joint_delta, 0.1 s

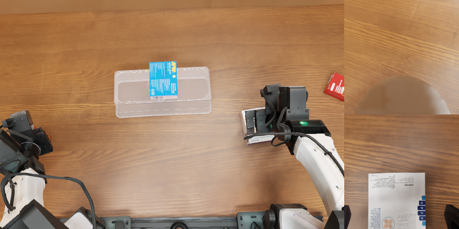R joints -1 76 40 -29 -4 -6, 300 -245 90, 46 6 -89, 13 -99 0, 96. L joints 41 76 26 4 16 17, 276 426 81, 69 22 -69, 31 -95 0, 28. Camera 30 31 907, 33 -1 -94, -3 -100 0

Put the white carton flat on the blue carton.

R505516458555506502501 L500500500500500500497
